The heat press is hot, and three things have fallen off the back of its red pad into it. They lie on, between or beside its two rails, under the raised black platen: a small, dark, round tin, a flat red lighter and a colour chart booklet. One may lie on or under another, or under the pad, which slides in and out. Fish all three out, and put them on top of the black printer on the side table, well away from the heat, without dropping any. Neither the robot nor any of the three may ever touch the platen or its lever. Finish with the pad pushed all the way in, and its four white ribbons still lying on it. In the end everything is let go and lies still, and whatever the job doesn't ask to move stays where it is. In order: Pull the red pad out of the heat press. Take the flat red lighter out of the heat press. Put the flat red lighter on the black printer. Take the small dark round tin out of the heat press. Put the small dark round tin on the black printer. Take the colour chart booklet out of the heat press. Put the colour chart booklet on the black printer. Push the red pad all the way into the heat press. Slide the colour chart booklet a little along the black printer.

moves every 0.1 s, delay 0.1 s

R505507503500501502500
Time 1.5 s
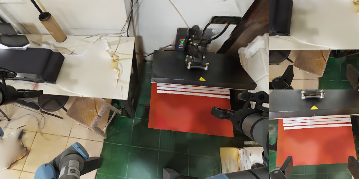C567 R583651290508587548599501484088 L372654317507589545599497490088

R510513505500501503500
R524531512501503507486
R534543517502504510486
R544556522502506513473
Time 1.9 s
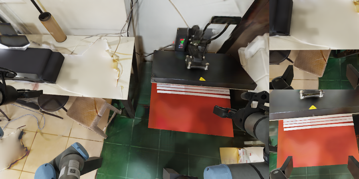C567 R588658292504587549598507481081 L372654317507589545599497490088

R546559524502506513486
R547561524501507514475
R547561524501507514487
R547561524502506514475
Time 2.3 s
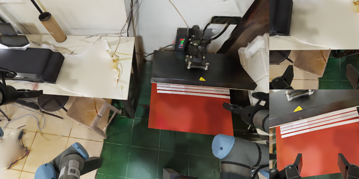C567 R605679301493586551593524474054 L372654317507589545599497490088

R547561525503506513486
R547561526503506513473
R546561527503506513485
R545560529503505513480
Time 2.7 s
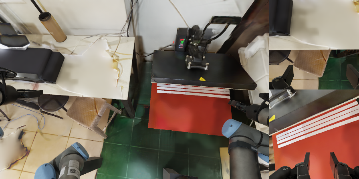C567 R622702310482582555586540468030 L372654317507589545599497490088

R544560529504505512490
R544560531505505512490
R543560532505506511495
R542560534506505511491
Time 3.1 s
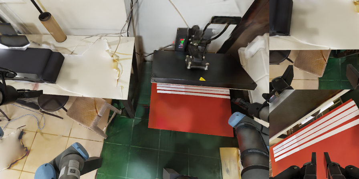C567 R638724322474575561576555465012 L372654317507589545599497490088

R541560535506505510495
R540559538506504510491
R538558541505504510495
R531549543504503508495
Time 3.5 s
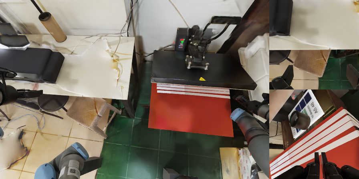C567 R653745335468566568566567465003 L372654317507589545599497490088

R525542543502503506500
R518532547500502503500
R515529550499501503500
R512526552
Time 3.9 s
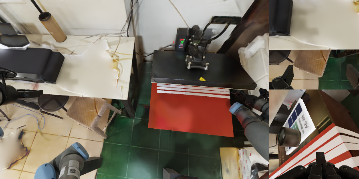C567 R662760352466562570560572465001 L372654317507589545599497490088

R512526551498500502499
R508520541
R506516529498501502499
R503508513
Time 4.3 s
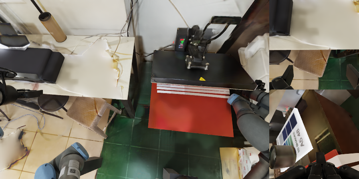C567 R666768369465563569558573463001 L372654317507589545599497490088

R501504505
hold
hold
hold
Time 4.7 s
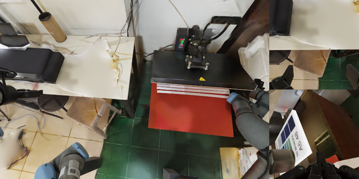C567 R666769371465563569557573462001 L372654317507589545599497490088

hold
R498502506
R496505512499499499499
R493509519498499499499
R492512521497500499499
R493514518
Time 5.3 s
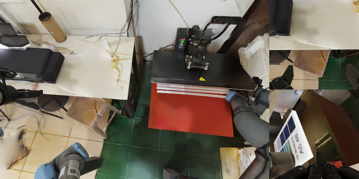C567 R665771375465564568558572462001 L372654317507589545599497490088

R495515513
R496515508
R497513507
R498509502
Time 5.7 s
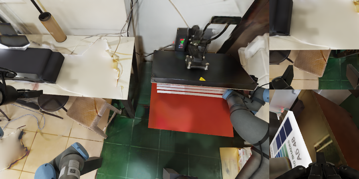C567 R663776380465565567558571461001 L372654317507589545599497490088

R499504498
R498502493
R499500492
R500498492
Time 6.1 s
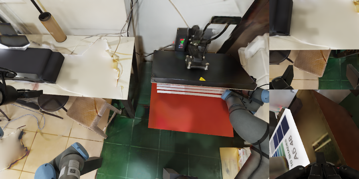C567 R663778379465566567558571460001 L372654317507589545599497490088

R500498492
R500499492
R500499492
R500500491
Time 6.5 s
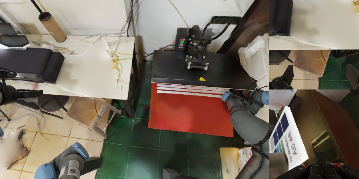C567 R662777376465565567558571461001 L372654317507589545599497490088

R500500491
R500500491
R500499491
R500499494
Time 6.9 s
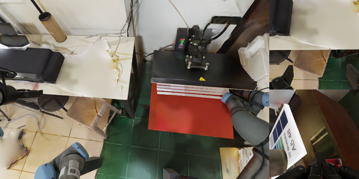C567 R662778373465565567558571461001 L372654317507589545599497490088

R500499497
hold
hold
R500500495
R500500491
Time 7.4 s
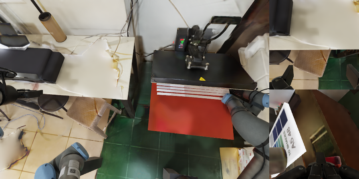C567 R662778372465565567558571461001 L372654317507589545599497490088

R499500485
R499500482
R498501477
R498501475
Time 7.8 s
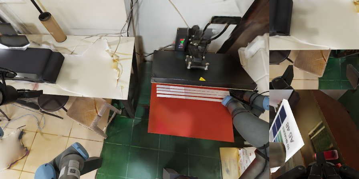C567 R661778367465565567558571461000 L372654317507589545599497490088

R497501471
R497501470
R497501469
R497501470
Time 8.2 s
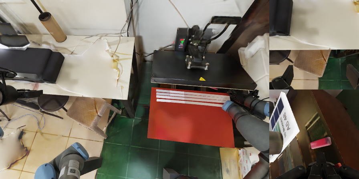C567 R660778357465565567558571461000 L372654317507589545599497490088

R497501471
R498501473
R499501481
R499500487
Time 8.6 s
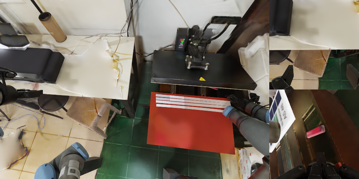C567 R659778347465565567558571461000 L372654317507589545599497490088

R500500494
R500500496
hold
hold
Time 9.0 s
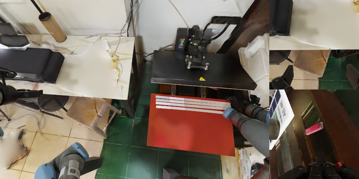C567 R658779345465565567558571461000 L372654317507589545599497490088

R502498507501495496499
R503496515502491492499
R503497525507480484514
R502500529511473480506
R501507527515466477518
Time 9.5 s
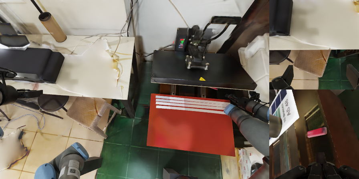C567 R660777350463566565572564475007 L372654317507589545599497490088

R500512522516465478507
R499515520516464477525
R499515521516464477517
R498516521516465478524
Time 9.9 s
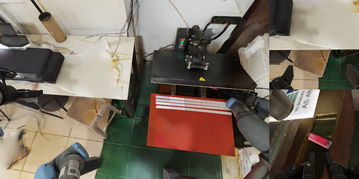C567 R660781359455566560589540523025 L372654317507589545599497490088

R498516520516465479512
R498513515512474484516
R498510511508481488505
R499506505503492495505
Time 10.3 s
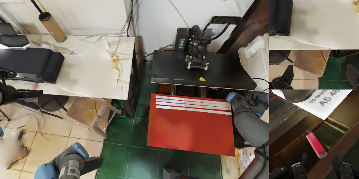C567 R660785366449568553578511561046 L372654317507589545599497490088

R499503503501496498500
R499502500
hold
hold
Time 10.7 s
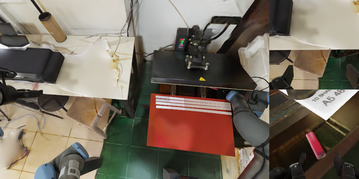C567 R660786367448568552575508566048 L372654317507589545599497490088

hold
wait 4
R497504503500498499500
R494508506501495497500
R489515511502491495500
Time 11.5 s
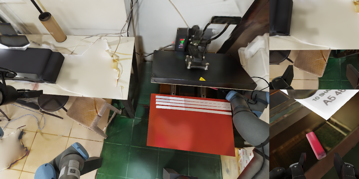C567 R659787367448568551574507567048 L372654317507589545599497490088

R486519514502489494500
R486520513501490495500
R489519510501493495500
R492516507501495496500
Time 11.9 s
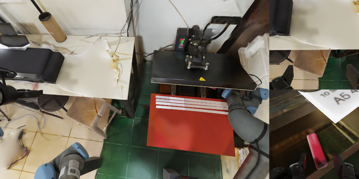C567 R654794372446571546566501575048 L372654317507589545599497490088

R493514506501496496500
R497507504500498498460
R499503501500499499460
R501499500500500500460
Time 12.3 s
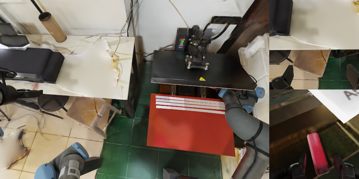C567 R652798374447573544562498578040 L372654317507589545599497490088

R500500499500500500468
R500500499500500500477
R500500500500500500477
R500492495501502503477 L508504501500503499500
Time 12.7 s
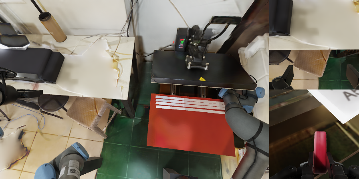C567 R652798374447573544562498578023 L372654317507589545599497490088

R500484491503505506490 L516508502501507499500
R500469484505508511490 L537519504502515497491
R500459481507510514490 L551526506503522497491
R496455473508509514490 L565533507504527495484
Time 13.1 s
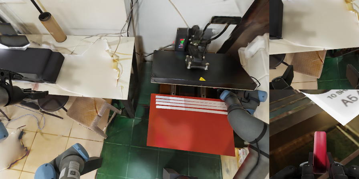C567 R652792370444566550567501574023 L380658318514588545597495478083

R492457469509508512490 L569534508504529495492
R483458456511504507490 L572536508504530494486
R476459446513501505490 L572536507504530495492
R468458440513499502490 L571537506504529495485
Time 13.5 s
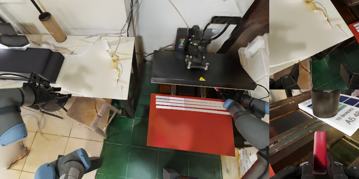C567 R647777356440550562573503568023 L405671321536584540582491444068

R466459441512499501490 L571536505504528495492
R457458446508498499490 L572537503504527495485
R451459451505497498490 L572536501504526496492
R441460463499496497490 L573536499504524496492
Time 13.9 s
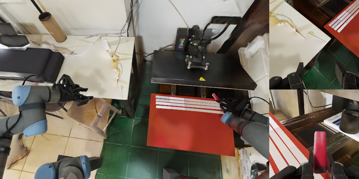C567 R633763335438541567572495570023 L431684323554579529557491418053

R436462470495495496490 L572536499504523496500
R431464478492493495490 L572536496503521496500
R430466480491493494490 L572535495503521497500
R427470484492491494490 L573535493503519497500
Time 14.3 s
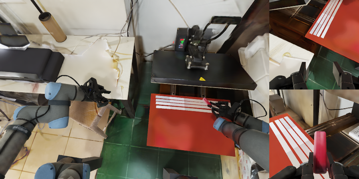C567 R609749324436549559566497575023 L458697323564576515531493405048

R425473486493489494490 L572534493504518497500
R423478490495485494490 L571534491503516497500
R422481492496484493490 L571534491503516497500
R421484494497482493490 L568532492503515498500
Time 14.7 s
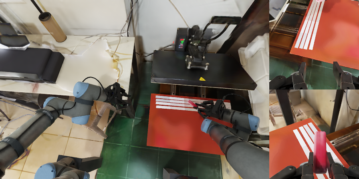C567 R581740319432559544554499584023 L485710320569573503508497400048

R421486494497481494490 L564531492503515498500
R420487495497480494490 L547522494502511498500
R420487495498481494490 L532516496501507498500
R424487495498482494490 L513506498
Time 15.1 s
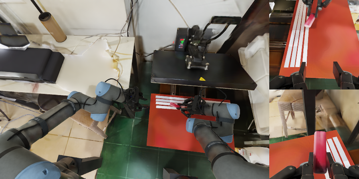C567 R552735317429566524532499595023 L505720317570571494492500400048

R429488496498483495490 L506502499
R448490498499487496490
R464493499500491497490
R485496500500496499490
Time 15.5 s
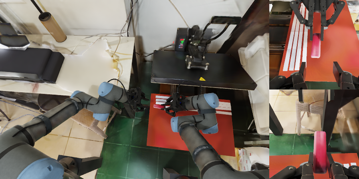C567 R529732315429570509512500599023 L508721317570571493490500400048

R494498500
hold
hold
hold
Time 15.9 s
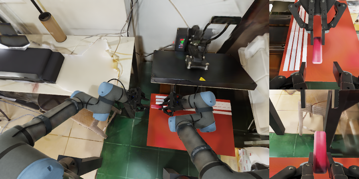C567 R526731315430571507510500600023 L508721317571571493490500400048

L507505500500502502500
L515509501500504503500
L522518500500505503500
L524523498500503502500
L521524497
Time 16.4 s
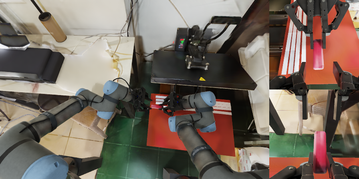C567 R526731315430571507510500600023 L513724317568572490486500401048

L518520498
L509512499500500500460
L504505500500500500460
L499501500500500500460
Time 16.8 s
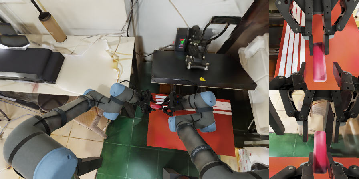C567 R526731315430571507510500600023 L519730316568573490485500401040

L499502500500500500468
L499502500500500500478
L499501500500500500478
L499501500500500500478
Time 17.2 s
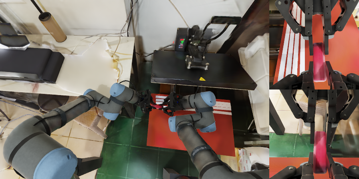C567 R526731315430571507510500600023 L519730316568573490485500401022

hold
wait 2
R500499500500500500526
R500499500500500500525
R500499500500500500526
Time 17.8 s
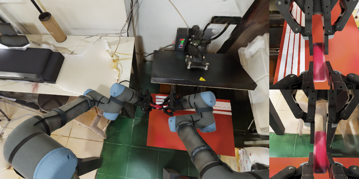C567 R526731315430571507510500600027 L519730316568573490485500401022

R500500500500500500518
R506494500500500500506
R512488499
R526483500495508504500 L492497501
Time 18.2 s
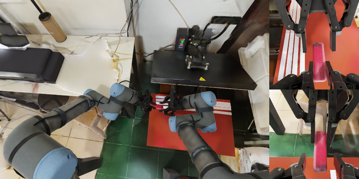C567 R527730315430571507510500600048 L519730316568573490485500401022

R534483500490515508500 L484493503
R538493503482525514507 L464482508500498500490
R534501504479530517507 L449475512500497501490
R533510505476533519512 L434472520500492501490
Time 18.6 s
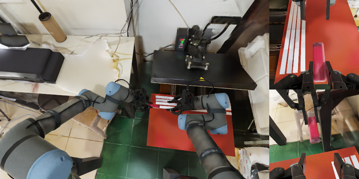C567 R539725315424563513530517594051 L510727318568573490487499401022

R533510505476533519505 L430474525500488502490
R533511505475533520509 L427475529499485502490
R533510505475533520505 L427476529499485503490
R533510505476533520509 L427476529500485502490
